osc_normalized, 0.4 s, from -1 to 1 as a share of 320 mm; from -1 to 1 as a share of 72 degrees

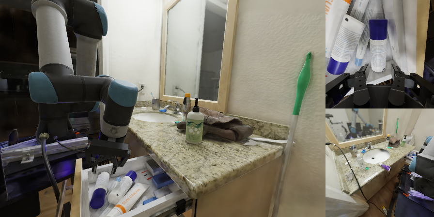R 446 22 -60, -34 -3 -94, -58 -78 24, 45. Camera 846 -189 217, -61 78 -15, 79 62 4

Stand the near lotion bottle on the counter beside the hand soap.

[-0.005, -0.001, -0.051, 0.000, 0.000, 0.000, -0.06]
